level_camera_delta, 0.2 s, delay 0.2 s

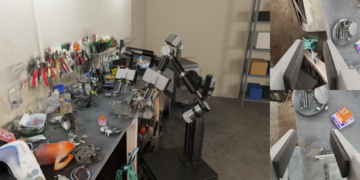R -92 585 1576, -24 79 -56, -91 1 41, 33. L 69 519 1289, -43 90 -9, -81 -34 47, 18. Camera 805, 0 34 94, 100 0 0

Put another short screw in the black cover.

R526447567504503498499 L499502501500500500499
